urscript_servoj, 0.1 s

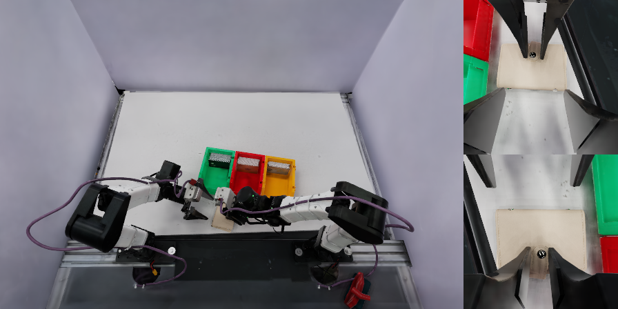R joints 65 88 31 15 -6 -6, 130 22 33, 20 72 -66, 96 -26 1, 19. L joints -19 80 24 -13 70 68, 144 97 64, -21 -92 -32, -98 21 1, 69. Camera -169 17 957, 52 -1 -86, 0 -100 1
servoj([1.1359, 1.5330, 0.5373, 0.2615, -0.1130, -0.1122]) # right
rq_move(201) # right
servoj([-0.3397, 1.4008, 0.4198, -0.2308, 1.2299, 1.1792]) # left
rq_move(60) # left

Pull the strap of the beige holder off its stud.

servoj([1.1362, 1.5058, 0.5478, 0.2218, -0.1127, -0.1116]) # right
rq_move(233) # right
servoj([-0.3397, 1.4033, 0.4221, -0.2337, 1.2299, 1.1795]) # left
